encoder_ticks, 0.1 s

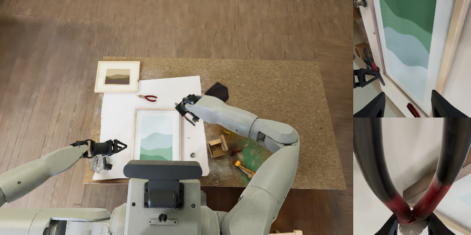R joints -67 -38 97 90 93 48 15, 599 -41 48, 22 25 -94, -72 69 1, 29. L joints 6 89 -49 -123 -58 -25 -3, 341 249 128, 22 -73 -65, -2 66 -75, 46. Camera 75 -28 1284, 35 1 -94, 4 -100 0
1282,1620,3155,3067,3102,2599,2222,29,2116,3063,1494,647,1388,1764,2015,46

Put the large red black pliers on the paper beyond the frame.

1228,1679,3204,2987,3234,2585,2040,0,2116,3063,1494,647,1388,1764,2015,47
